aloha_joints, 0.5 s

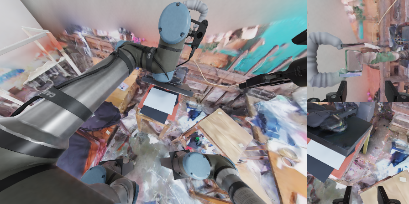R joints -102 -52 -95 -97 95 -10, 249 -412 526, 48 -2 -88, -1 -100 2, 39. L joints -119 -97 -85 -18 91 90, 571 -218 581, 82 -46 -34, -30 17 -94, 58. Camera 53 5 747, 55 -12 -83, -12 -99 7
[-2.082, -1.692, -1.481, -0.306, 1.593, 1.572, 0.67, -1.772, -0.903, -1.653, -1.686, 1.660, -0.175, 0.45]

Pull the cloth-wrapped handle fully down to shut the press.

[-2.089, -1.950, -0.929, -0.600, 1.600, 1.570, 0.66, -1.772, -0.903, -1.653, -1.686, 1.660, -0.175, 0.45]
